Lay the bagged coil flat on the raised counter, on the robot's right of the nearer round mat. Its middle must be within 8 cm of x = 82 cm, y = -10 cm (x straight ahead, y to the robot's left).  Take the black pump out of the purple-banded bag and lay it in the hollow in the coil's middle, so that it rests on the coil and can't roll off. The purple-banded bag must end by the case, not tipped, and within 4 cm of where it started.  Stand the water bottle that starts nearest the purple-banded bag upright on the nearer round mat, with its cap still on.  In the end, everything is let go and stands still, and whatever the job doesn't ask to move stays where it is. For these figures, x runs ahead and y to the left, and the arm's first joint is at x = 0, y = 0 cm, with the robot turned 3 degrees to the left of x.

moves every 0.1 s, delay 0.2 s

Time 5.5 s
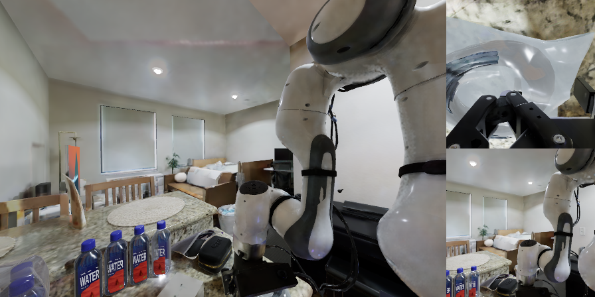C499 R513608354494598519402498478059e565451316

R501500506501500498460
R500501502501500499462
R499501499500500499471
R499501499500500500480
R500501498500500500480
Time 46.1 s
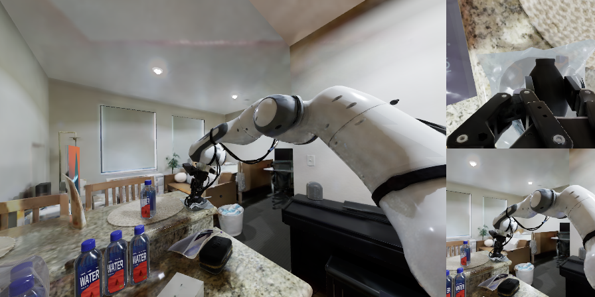C499 R457568447465594505448477582038e546481348

R497495501
R498496499
R499499498
R499500498
R499500498
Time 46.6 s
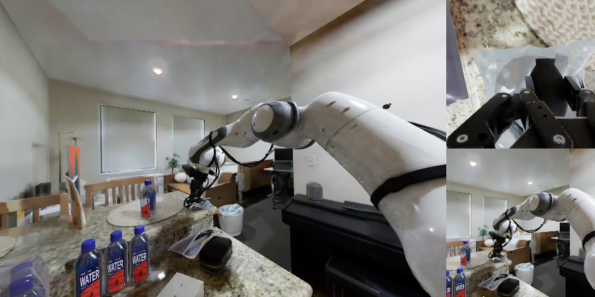C499 R456569449465593505449476583038e545484349

R499500498
R499500498499499500521
R499500497499499500521
R499500497499499500521
R500499497499499501514
R500494499500499501505
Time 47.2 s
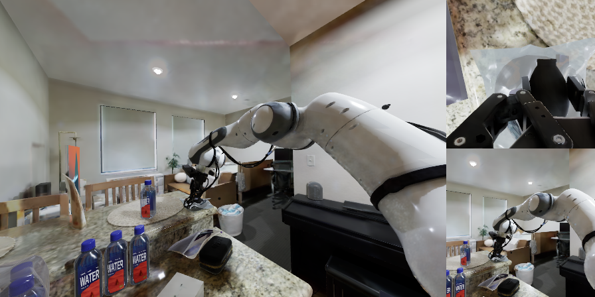C499 R456570449465593505449477583049e545484350

R500490500
R500490500
R500491499
R501494497
R501496496
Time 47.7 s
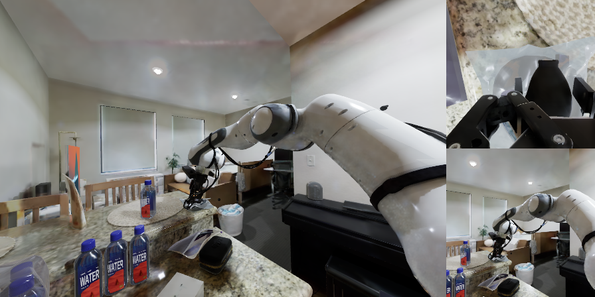C499 R455571450465593504449477583059e545485350

R501497496
R501499496
R501500497
R501501497
R502501498
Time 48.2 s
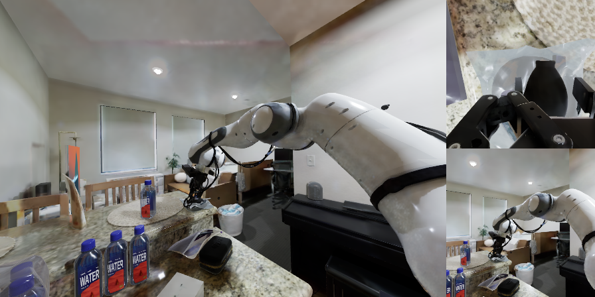C499 R455569449464593504448476582059e545484350

R502501498
R502500499
hold
hold
hold
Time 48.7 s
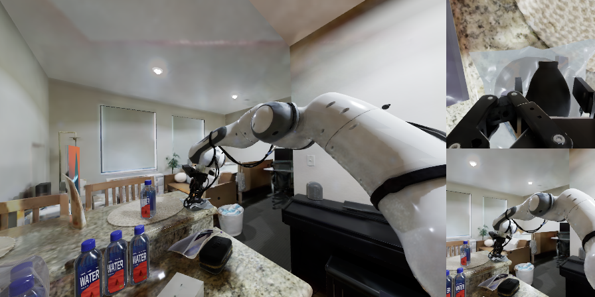C499 R455569449464593504448477582059e545484350

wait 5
R502493501
R505486500
R510472500
R515461498
R520453495
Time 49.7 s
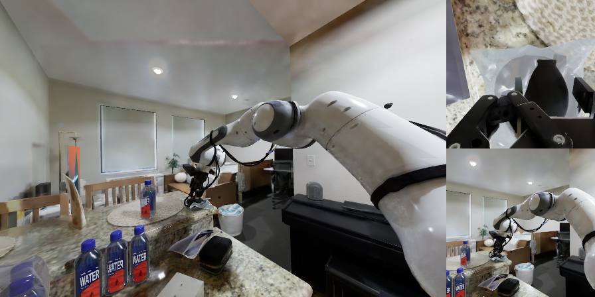C499 R456567449464593504448476582059e546482349

R522449493
R521455492
R518463492
R511479493
R506492495
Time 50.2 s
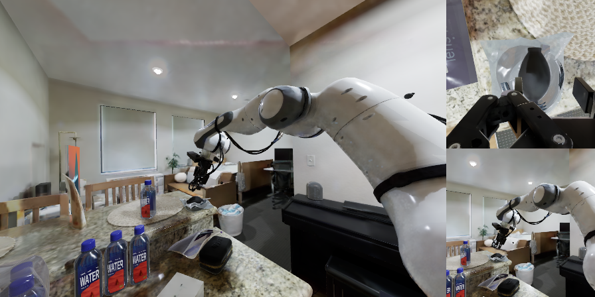C499 R462550449463593505449475582059e550475345

R503500496
R501503497
R501503498
hold
hold
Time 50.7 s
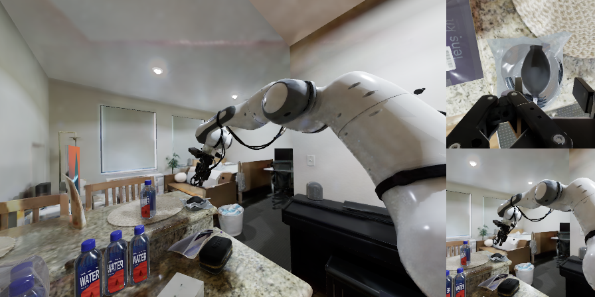C499 R464546448464593505448476582059e552473343

hold
hold
hold
hold
hold
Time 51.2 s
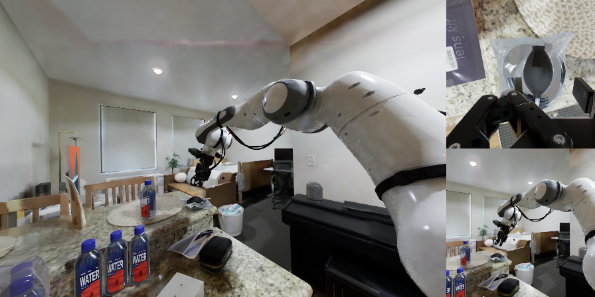C499 R464546447464593504448477582059e552473343

hold
hold
hold
hold
hold
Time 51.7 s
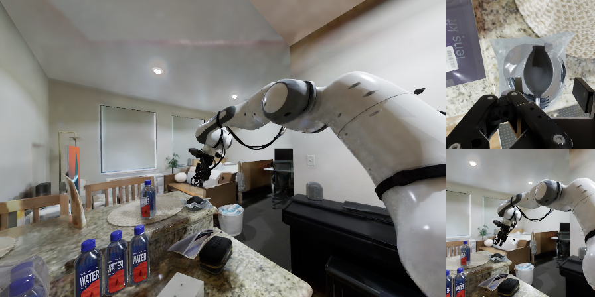C499 R465546447464593504448477582059e552473343

hold
hold
hold
hold
hold
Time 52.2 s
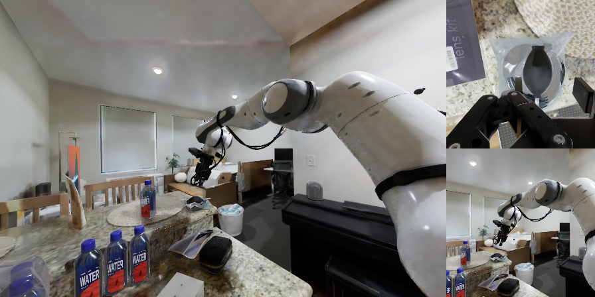C499 R464546448464593504448477582059e552473343

done
